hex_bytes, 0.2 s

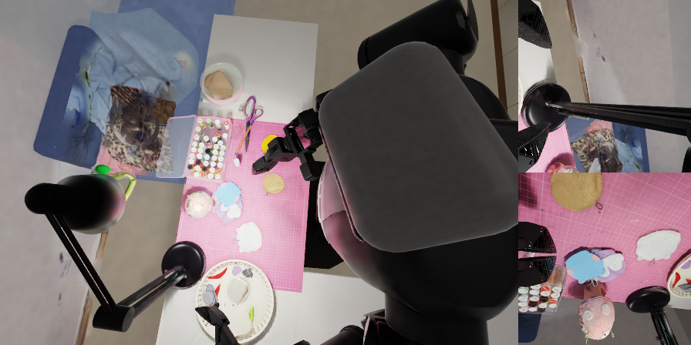R -13 791 155, -61 71 -35, -72 -68 -12, 2. L -176 644 -256, -76 58 29, 36 0 93, 92. Camera 882, 0 98 19, 100 0 0

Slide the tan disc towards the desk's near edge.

8797D083F8157F775FFC6800800800800800800000
